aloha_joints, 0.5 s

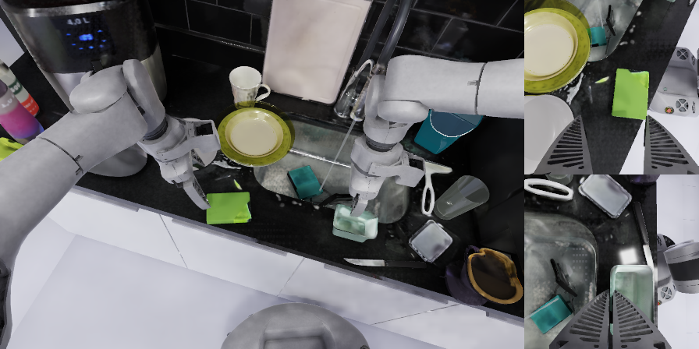R joints 68 -2 -138 -79 -90 58 -44, 457 -87 61, -17 -10 -98, -94 32 13, 3. L joints -39 66 96 -94 -22 32 -72, 537 282 76, 4 -26 -96, -99 -13 -1, 103. Camera 173 218 734, 51 -11 -86, -8 -99 8
[-0.687, 1.158, 1.667, -1.647, -0.377, 0.559, -1.259, 0.85, 1.186, -0.037, -2.415, -1.372, -1.578, 1.013, -0.766, 0.02]

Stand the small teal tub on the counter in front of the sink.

[-0.687, 1.158, 1.667, -1.647, -0.377, 0.559, -1.259, 0.87, 1.139, -0.033, -2.415, -1.355, -1.571, 1.005, -0.728, 0.22]
